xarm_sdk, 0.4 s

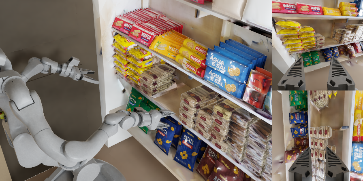R 447 -348 202, 90 3 -44, 44 1 90, 66. L 329 276 189, 86 -23 -45, -26 -97 0, 119. Base. Camera -465 -1350 1308, 47 68 -56, 82 -57 0
right.set_servo_cartesian([446.8, -348.0, 202.5, 115.8, -0.2, 91.6])
right.set_gripper_position(468)
left.set_servo_cartesian([329.5, 275.8, 188.9, -179.8, -63.2, -15.4])
left.set_gripper_position(844)
base.move(0.0, 0.0, 0.0)

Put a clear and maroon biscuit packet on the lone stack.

right.set_servo_cartesian([446.7, -348.2, 202.6, 115.9, -0.2, 91.5])
right.set_gripper_position(464)
left.set_servo_cartesian([329.5, 275.9, 188.7, -179.8, -63.2, -15.4])
base.move(17.7, 9.4, 0.0)
